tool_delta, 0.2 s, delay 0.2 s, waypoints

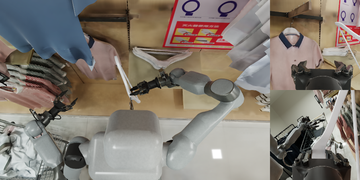R -37 1077 373, -93 26 -26, -8 55 83, 43. L -412 1096 367, 60 15 79, 80 -2 -60, 89. Camera 1312, -1 94 34, 100 1 0

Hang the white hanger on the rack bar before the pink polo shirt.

R499500500499499500457 L466575610469519502500
